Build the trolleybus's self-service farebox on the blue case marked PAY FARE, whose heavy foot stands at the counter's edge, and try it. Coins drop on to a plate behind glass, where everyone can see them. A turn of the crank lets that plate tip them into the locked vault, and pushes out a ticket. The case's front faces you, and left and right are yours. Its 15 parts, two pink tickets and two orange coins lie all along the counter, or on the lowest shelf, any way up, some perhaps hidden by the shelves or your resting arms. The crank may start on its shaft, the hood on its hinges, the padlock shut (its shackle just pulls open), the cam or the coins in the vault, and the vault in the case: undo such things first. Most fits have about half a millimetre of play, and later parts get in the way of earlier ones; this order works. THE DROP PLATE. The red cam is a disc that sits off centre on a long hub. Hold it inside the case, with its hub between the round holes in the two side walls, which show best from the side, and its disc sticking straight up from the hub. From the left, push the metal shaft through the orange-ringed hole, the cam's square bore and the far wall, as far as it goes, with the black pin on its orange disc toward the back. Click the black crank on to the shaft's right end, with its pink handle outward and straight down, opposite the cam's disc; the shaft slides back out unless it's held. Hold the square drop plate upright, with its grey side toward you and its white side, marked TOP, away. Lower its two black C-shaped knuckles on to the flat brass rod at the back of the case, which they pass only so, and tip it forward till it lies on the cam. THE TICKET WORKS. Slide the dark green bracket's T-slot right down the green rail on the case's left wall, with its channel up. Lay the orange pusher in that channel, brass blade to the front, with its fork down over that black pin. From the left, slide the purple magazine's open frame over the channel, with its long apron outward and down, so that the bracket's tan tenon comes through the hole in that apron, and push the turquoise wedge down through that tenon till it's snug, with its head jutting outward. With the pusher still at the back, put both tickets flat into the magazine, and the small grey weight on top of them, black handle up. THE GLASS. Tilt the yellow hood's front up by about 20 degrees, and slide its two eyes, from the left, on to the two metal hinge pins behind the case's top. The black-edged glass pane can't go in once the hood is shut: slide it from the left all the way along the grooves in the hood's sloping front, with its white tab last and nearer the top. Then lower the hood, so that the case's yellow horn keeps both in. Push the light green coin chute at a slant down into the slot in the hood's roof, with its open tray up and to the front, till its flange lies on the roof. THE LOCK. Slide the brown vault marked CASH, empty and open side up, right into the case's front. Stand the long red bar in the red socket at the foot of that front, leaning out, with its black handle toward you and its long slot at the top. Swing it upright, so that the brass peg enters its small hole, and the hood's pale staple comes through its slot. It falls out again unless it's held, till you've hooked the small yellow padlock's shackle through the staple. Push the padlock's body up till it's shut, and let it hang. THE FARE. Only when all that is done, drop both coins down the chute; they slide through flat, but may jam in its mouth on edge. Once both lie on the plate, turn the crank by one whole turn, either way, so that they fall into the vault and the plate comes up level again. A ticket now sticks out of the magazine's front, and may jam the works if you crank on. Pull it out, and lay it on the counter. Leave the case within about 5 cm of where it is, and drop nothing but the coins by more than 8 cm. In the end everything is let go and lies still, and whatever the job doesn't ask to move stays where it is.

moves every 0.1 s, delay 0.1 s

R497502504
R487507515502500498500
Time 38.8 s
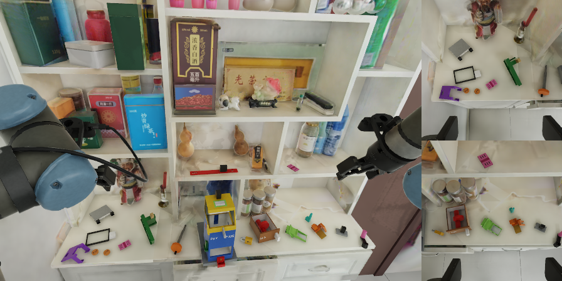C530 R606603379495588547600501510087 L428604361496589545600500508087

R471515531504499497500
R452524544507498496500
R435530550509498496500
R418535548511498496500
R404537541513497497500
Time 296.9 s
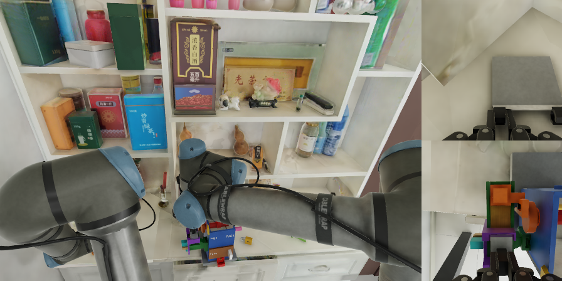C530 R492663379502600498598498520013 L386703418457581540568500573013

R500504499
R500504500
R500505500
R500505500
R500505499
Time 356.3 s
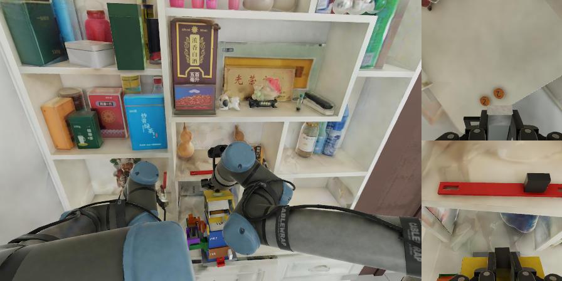C530 R511641407489581558598500519017 L426671384460591514574541447026

L515495499512483486490
L518493500514480484490
L521491500515477482490
L523488500515475480490
L525485500515474478490
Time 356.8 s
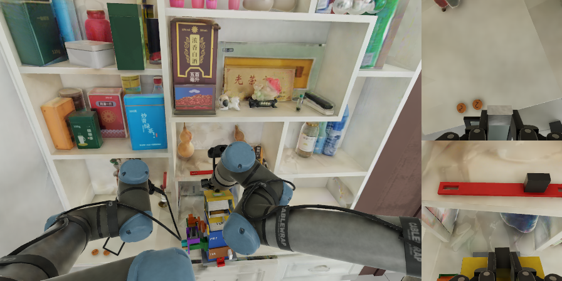C530 R511641407489581558598500519017 L434668384476594524594529480026

L527483501514473477490
L528481501514473476490
L528479500513473475490
L529477500512474474490
L529476500510474473490
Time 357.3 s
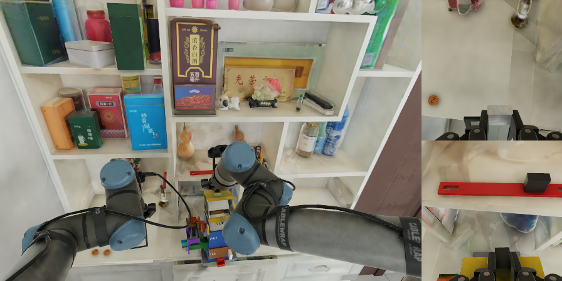C530 R511641407489581558598500519017 L446659385497592540597492524026

L528475500508476473490
L526475499507478474490
L524475499506480475490
L522477499505482477490
L520478499504484479490
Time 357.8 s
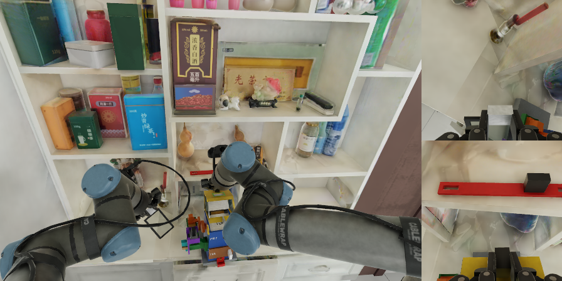C530 R511641407489581558598500519017 L458647385516582554571452552026

L518481498503487482490
L514484498502490485490
L510489498501493489490
L506494499500496493490
L503498499500498497490
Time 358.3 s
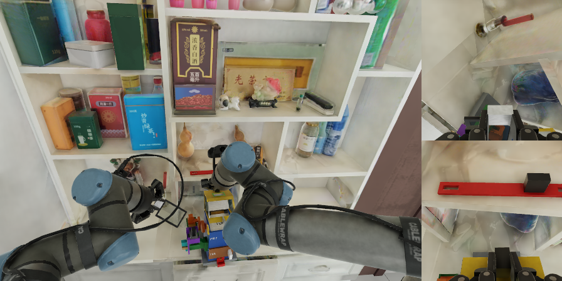C530 R511641407489581558598500519017 L464639385525575561547435560026

hold
hold
hold
hold
L502501500499499497490
L507503499499496491490
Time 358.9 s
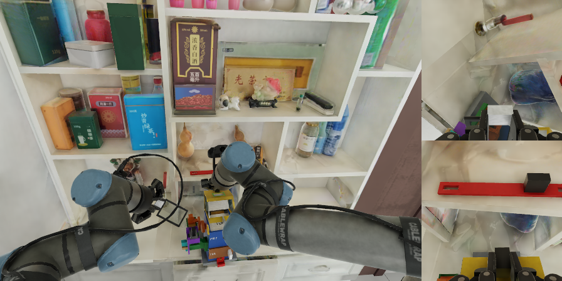C530 R511641407489581558598500519017 L465639384526574562546434560026

L514506497497491483490
L519508494496487477490
L522507493494485473490
L523506493494485472490
L521504494494486473490
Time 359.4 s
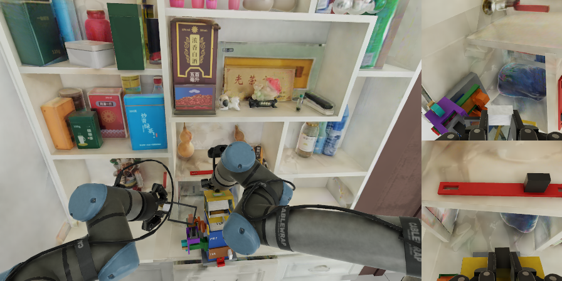C530 R511641407489581558598500519017 L472642382537568563513429569026

L517503494495489478490
L511501496496493485490
L505500498498497494490
hold
hold
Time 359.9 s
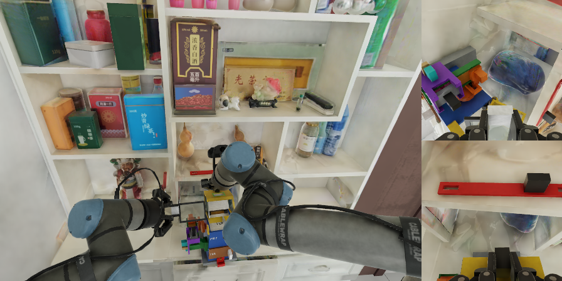C530 R511641407489581558598500519017 L478643381546561565486433573026

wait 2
L502500500
L503500500
L503501501
L502501501
L502501501
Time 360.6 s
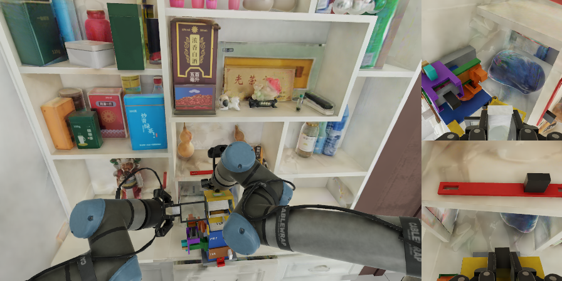C530 R511641407489581558598500519017 L478643381545561565486433573026

L503500500
L503501500
L503501500
L502501501
L503500501
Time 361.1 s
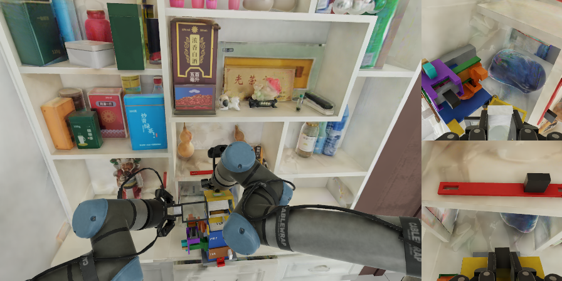C530 R511641407489581558598500519017 L480643381545561565486433573026

L503500501
L503500501
L502500501
hold
hold
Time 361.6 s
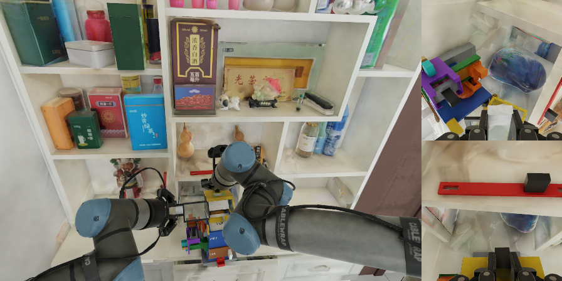C530 R511641407489581558598500519017 L481643381545561565486433573026

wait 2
L505500501
L510500501
L515500502
L514501502
L515501503
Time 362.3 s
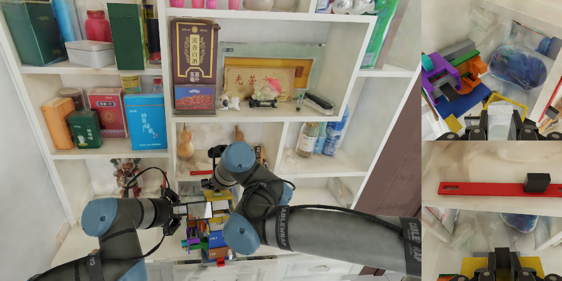C530 R511641407489581558598500519017 L485643382545561565486433573026

L514501502
L514500502
L513500502
L509500502
L508500502
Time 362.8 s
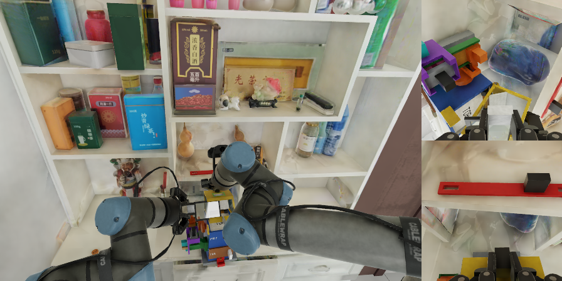C530 R511641407489581558598500519017 L491643383546561565486433573026

L508500502
L509500502
L508500502
L508499501
L508499501
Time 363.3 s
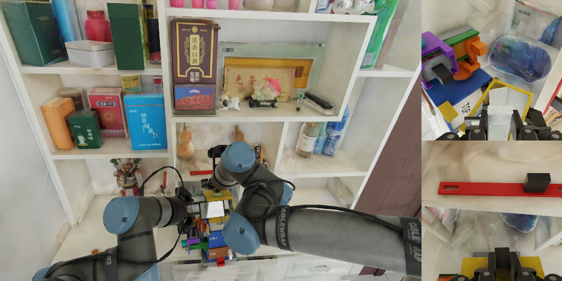C530 R511641407489581558598500519017 L495643384546561565486433573026

L506499501
L506500501
L505500501
L505500501
L505500501
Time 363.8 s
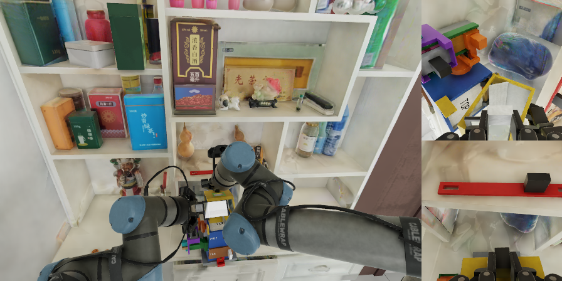C530 R511641407489581558598500519017 L497643384545561565486433573026

L505500501
L504500501
L503500501
L502500501
L502500501
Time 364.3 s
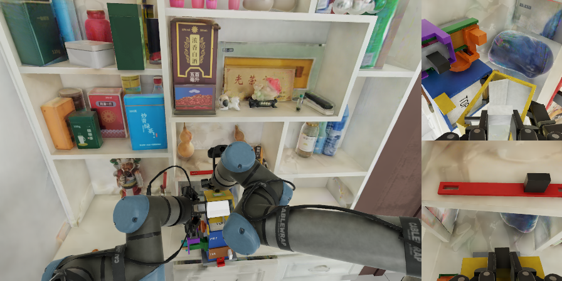C530 R511641407489581558598500519017 L499643385546561565486433573026

L502500501
L503499500
L503499500
L503500500
L503500501
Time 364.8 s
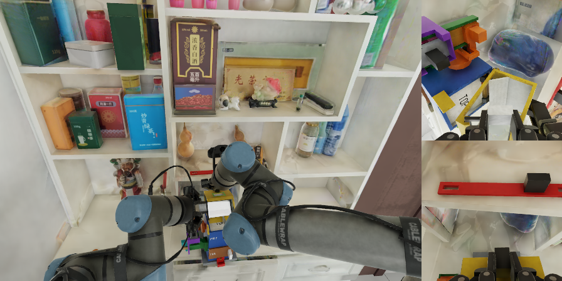C530 R511641407489581558598500519017 L500643385545561565486433573026

L503500501
L503500501
L502500500
L502500500
hold
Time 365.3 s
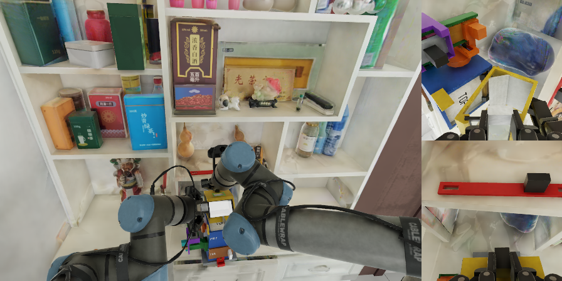C530 R511641407489581558598500519017 L501643385545561565486433573026

hold
hold
hold
L500500500500499500514
L500500500500499500510
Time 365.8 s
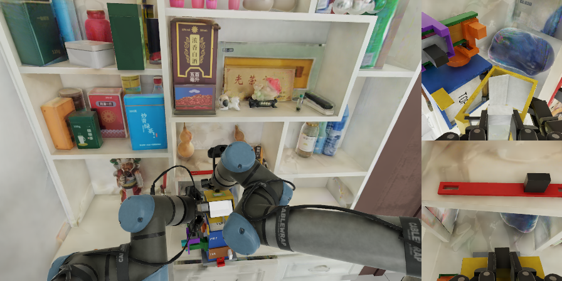C530 R511641407489581558598500519017 L502643385545561565486433573026

L500500500500499500510
hold
hold
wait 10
L496496497
L489487488499501501500
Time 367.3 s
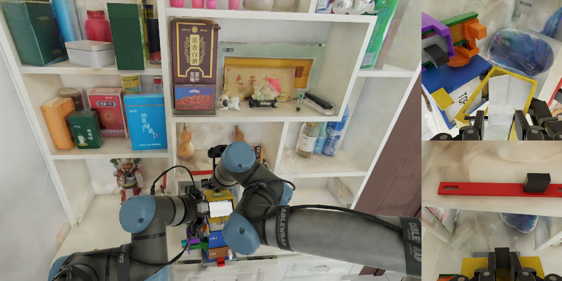C530 R511641407489581558598500519017 L502643385545561565485433573036

L483480479
L485481480500502501500
L491489489
L497497497
hold
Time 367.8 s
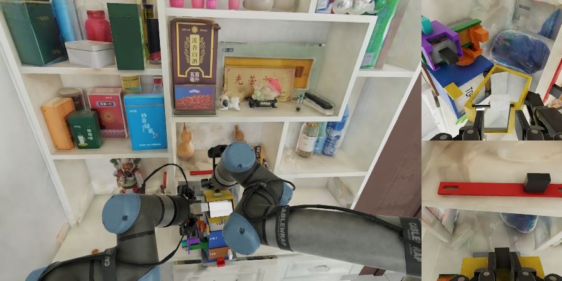C530 R511641407489581558598500519017 L497638379545562564487433574036

hold
hold
L496496498
L489489491500499499500
L483483485501499499500
L484484485
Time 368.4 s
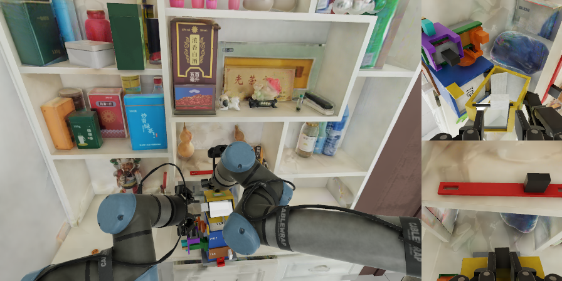C530 R511641407489581558598500519017 L494636377545562564487434574036

L492491492
L498497498
hold
hold
hold
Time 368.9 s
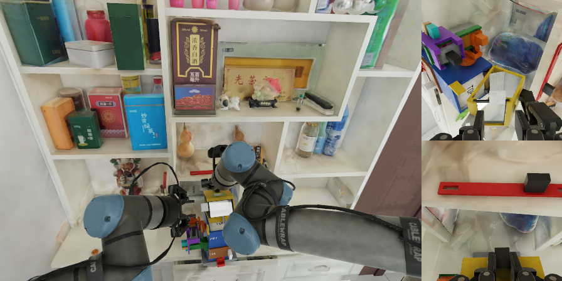C530 R511641407489581558598500519017 L491633374545561565486433573036

hold
R500500498503500500490
R500500496505501500490
R501500494508501501490
R501500494508501501490
R501500493509500501490
R501500495506500501490
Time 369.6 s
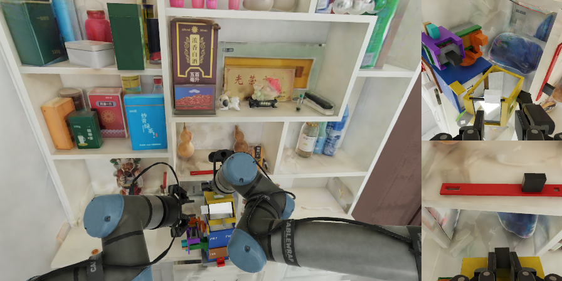C530 R511641406489575565598499518017 L491633374545561565486433573036

R501500496505500501490
R501500496505500501490
R501500495506500501490
R501500495505500501490
R501500496504500501490
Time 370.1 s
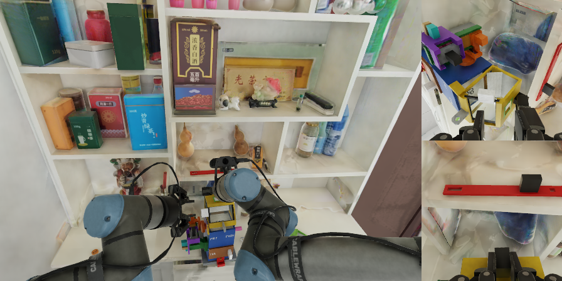C530 R512641404487568572598499518017 L491633374545561565486433573036

R500501497504500501490
R500501497504499501490
R500501497504500501490
R501501497504500500490
R501501497503500500490
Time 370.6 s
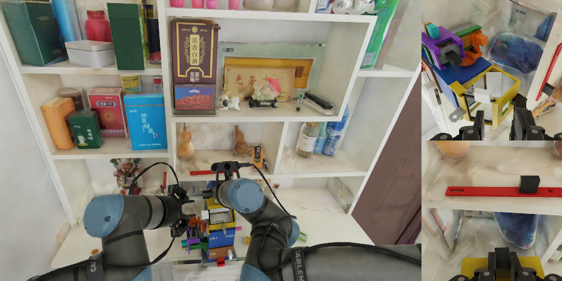C530 R512641402486563576598500518017 L491633374545561565486433573036

R501501497503500500490
R500501497503500501490
R500501497503500501490
R500501497503500501490
R501501497503500500490
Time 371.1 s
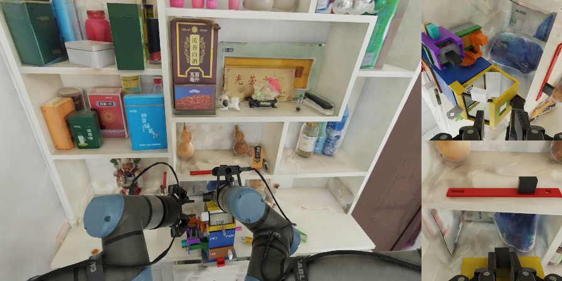C530 R512641401486559579598500518017 L491633374545561565486433573036

R501501497504500500490
R500501497503499500490
hold
hold
hold
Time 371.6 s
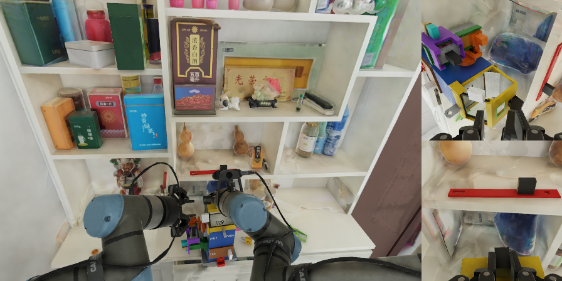C530 R512641400485556582598500518017 L491633374545561565486433573036

hold
hold
R500501500500500500516
R500501500500500500516
R500500500500500500516
R500500500500500500509
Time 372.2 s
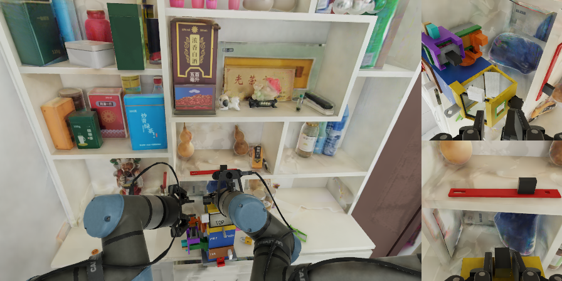C530 R512641400485556582598500518029 L491633374545561565486433573036

hold
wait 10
R500490498501498502500
R500462492503493506500
R502427484506486512500
R508398475510480516500
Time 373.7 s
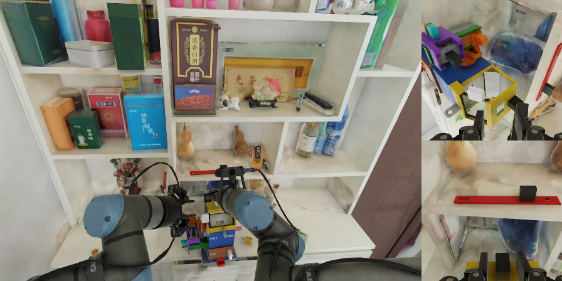C530 R512633399478553582597504523033 L491633374545561565486433573036

R516390470513478517500
R522400469514481515500
R519432477511488510500
R510468489506495505500
R502493497
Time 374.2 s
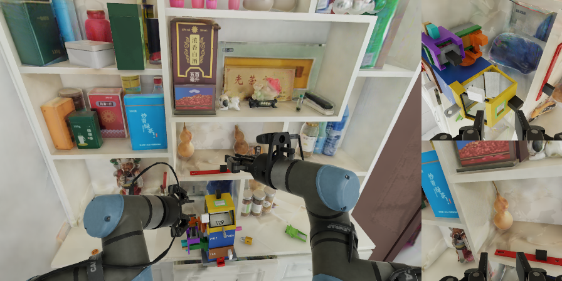C530 R519593387447531579585517550033 L491633374545561565486433573036

hold
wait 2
R501503501500499499500
R503509506500499495500
R505519512500498491500
R508530519499498486500
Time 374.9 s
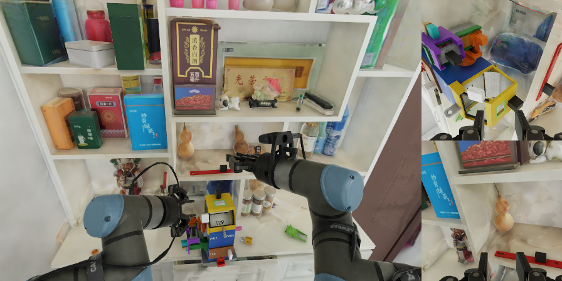C530 R520594388447531579584515552033 L491633374545561565486433573036

R513540525499497483500
R520550530498496479500
R527558534497494478500
R535567535494493477500
R543572534492492477500
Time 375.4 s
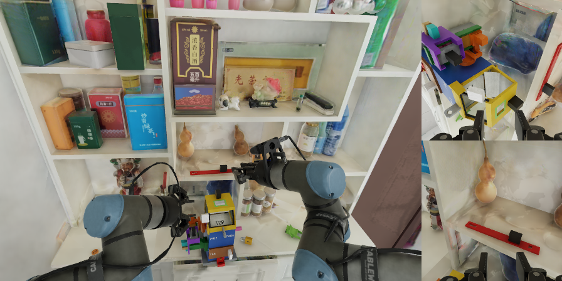C530 R528614401453548574582491557033 L491633374545561565486433573036

R551577531490491478500
R557578527489490480500
R563579522488489483500
R568578515487488487500
R571575508486488491500
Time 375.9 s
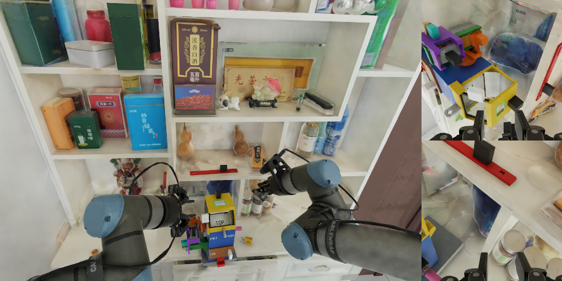C530 R552649414462572558566477571033 L491633374545561565486433573036

R570571501487489495500
R568564495488489498500
R564557490490490502500
R559550486491491504500
R552542484493493506500
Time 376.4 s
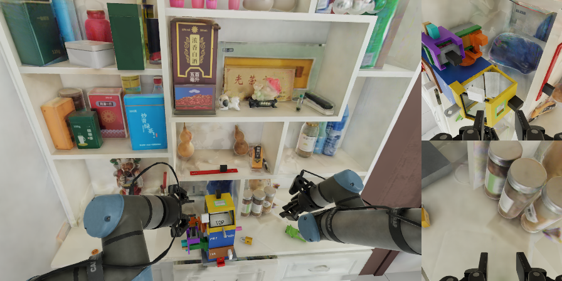C530 R583679413458583537552488585033 L491633374545561565486433573036

R546536483495495507500
R539528485497496507500
R531522487499497507500
R522515489499498505500
R513509494500499503500
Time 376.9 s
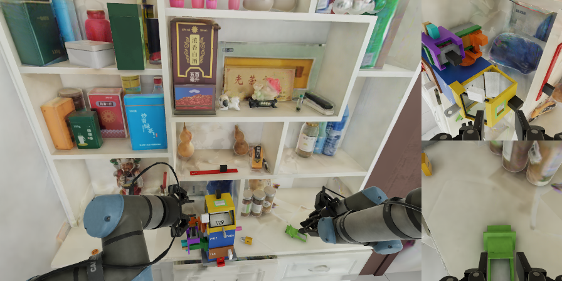C530 R602693407447580528546499589033 L491633374545561565486433573036

R505504497
R501502499
hold
hold
hold
R498503501500500501516
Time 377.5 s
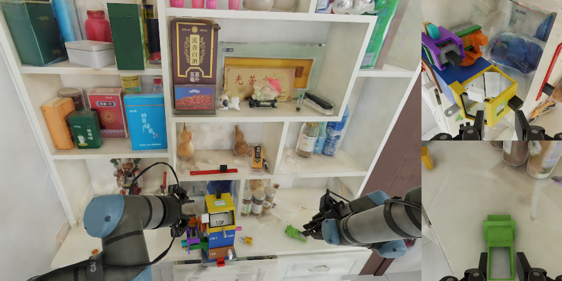C530 R604695406446579528545499589033 L491633374545561565486433573036

R497506502500500501516
R495508502500500500515
R495507502
R496506502
R497506502
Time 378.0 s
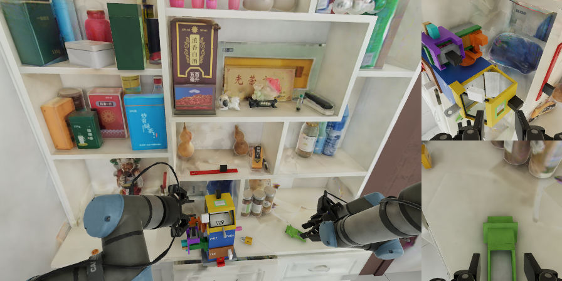C530 R602697407446579528545499589049 L491633374545561565486433573036

R497505502
R497505502
R498503501
R498503501
R498503501
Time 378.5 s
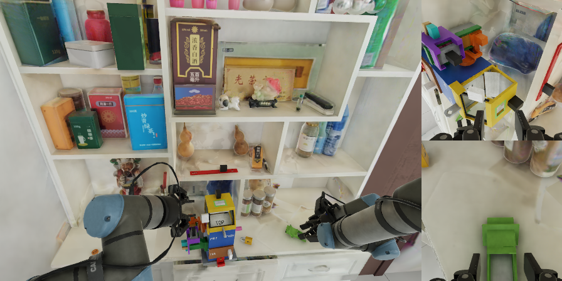C530 R601699407446579528545499589049 L491633374545561565486433573036

R498504501
R498503501
R499503501
R499502501
R499502501
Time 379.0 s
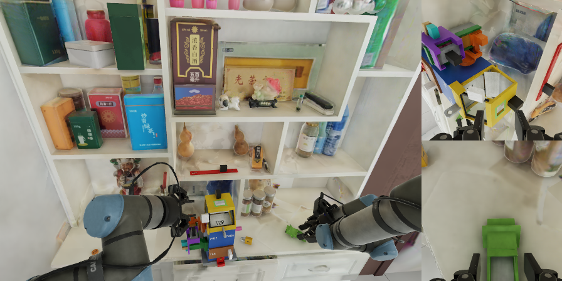C530 R600700408446579528545500589049 L491633374545561565486433573036

R498502502
R498503502
R499502501
R499502501
R499502502
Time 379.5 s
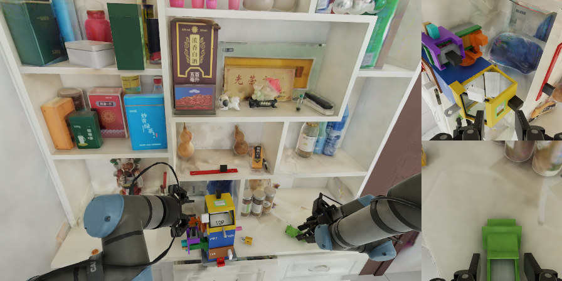C530 R600701408446579528545500589049 L491633374545561565486433573036

R498503502
R498502501
R499501501
hold
hold
